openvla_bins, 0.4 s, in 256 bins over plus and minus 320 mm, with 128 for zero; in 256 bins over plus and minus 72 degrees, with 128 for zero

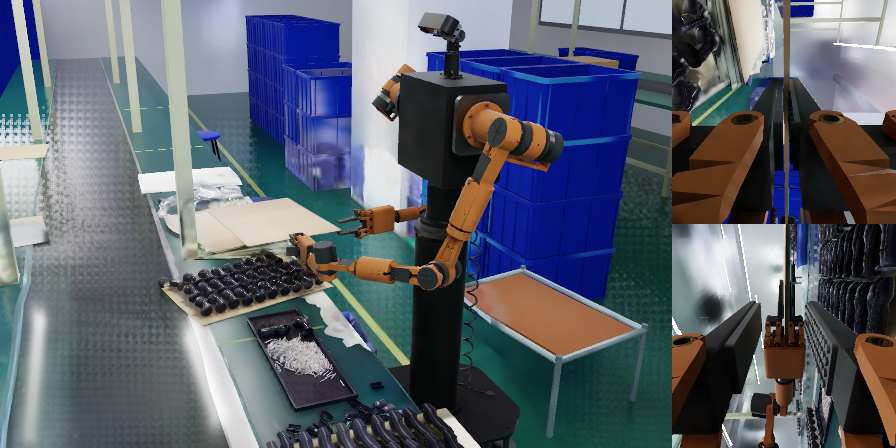R 20 10 2203, -87 17 -47, 2 95 31, 29. L -131 43 2117, -34 -28 90, -1 -95 -31, 3. Camera 915, 0 -94 -34

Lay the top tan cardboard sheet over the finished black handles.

134 126 131 128 128 128 108 128 128 128 128 128 128 0
